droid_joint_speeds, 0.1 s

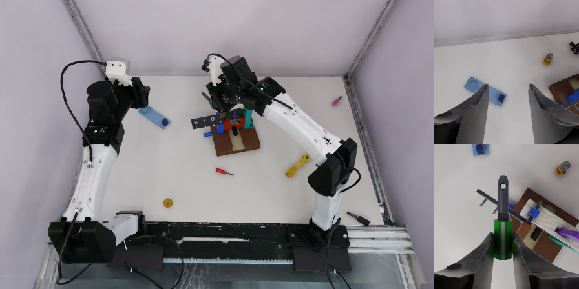R joints 42 109 114 -45 -3 -1, 366 45 290, 53 56 -63, 72 -69 -1, 20. L joints 1 64 61 -8 12 -1, 381 282 347, 97 -19 -17, -18 -98 7, 42. Camera -185 27 990, 49 1 -87, 1 -100 -1

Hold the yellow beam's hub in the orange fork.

[-0.13, -0.28, -0.10, -0.01, 0.02, 0.02, 1.00, -0.27, 0.15, 0.20, -0.01, -0.20, -0.03, 0.52]
